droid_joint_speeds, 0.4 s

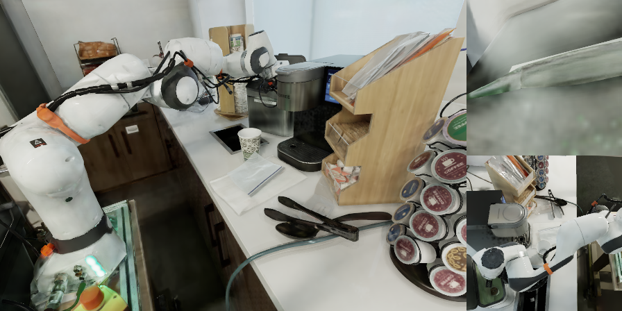R joints 23 64 -1 -37 -8 120 20, 825 308 406, 34 -1 -94, -8 100 -4, 7. Camera 199 -551 762, 34 80 -49, 90 -43 -10

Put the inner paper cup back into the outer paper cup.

[0.01, -0.04, -0.01, -0.09, 0.00, 0.06, 0.01, 0.85]
